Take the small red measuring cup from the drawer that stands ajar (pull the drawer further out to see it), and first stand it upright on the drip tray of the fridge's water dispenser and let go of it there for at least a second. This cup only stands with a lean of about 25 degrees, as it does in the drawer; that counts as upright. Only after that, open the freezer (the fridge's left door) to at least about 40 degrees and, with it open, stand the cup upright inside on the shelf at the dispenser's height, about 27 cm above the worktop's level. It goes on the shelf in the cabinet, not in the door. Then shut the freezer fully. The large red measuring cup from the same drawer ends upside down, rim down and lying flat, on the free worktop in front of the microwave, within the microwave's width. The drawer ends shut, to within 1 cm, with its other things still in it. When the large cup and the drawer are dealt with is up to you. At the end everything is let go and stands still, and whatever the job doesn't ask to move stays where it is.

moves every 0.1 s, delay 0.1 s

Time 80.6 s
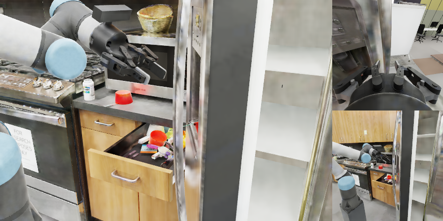C522 R492540399574541447442499419048

R508528522496487499500
R506530523495486498500
R503531522494485498500
R500529521494486498500
R498525518494487498500
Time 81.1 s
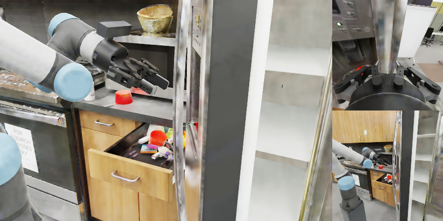C522 R494548405581538455453495412048

R496521514495489498500
R496515510496491498500
R497509506497494498500
R498505504499497499500
R499502502
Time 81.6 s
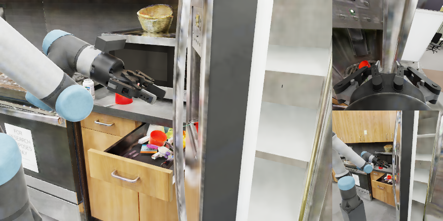C522 R493554409586534462463492408048

hold
hold
R501500501500499500500
R502502504499498500500
R504505507498497500500
R507509511497495500500
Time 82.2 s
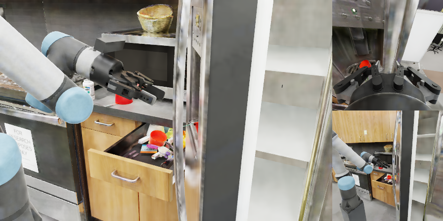C522 R493555409587534463464492407048

R509514516496493500500
R510518520495491499500
R511522523493489499500
R510525525492488499500
R509528526491487498500
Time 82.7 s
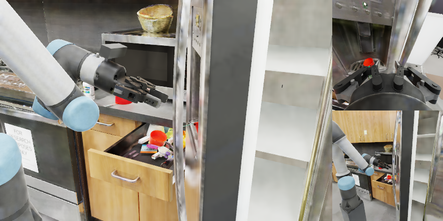C522 R495559414589532469471488405048

R507530526490486498500
R505531526489485497500
R502532525489485497500
R499532523489485496500
R496531521489486496500
